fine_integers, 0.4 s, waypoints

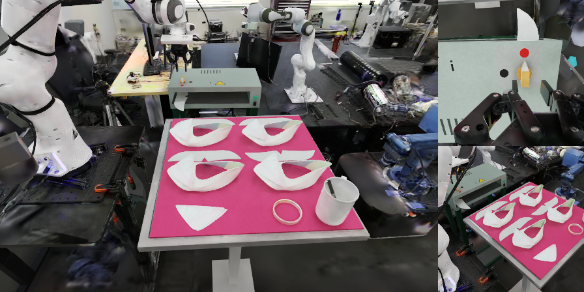R 384 489 184, 0 0 -100, -100 5 0, 40. Camera 531 -680 632, 2 78 -63, 100 -4 0
38405,48942,18354,21687,-22720,-60,3970

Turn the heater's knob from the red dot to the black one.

38410,48765,14025,21965,-22441,42,4015
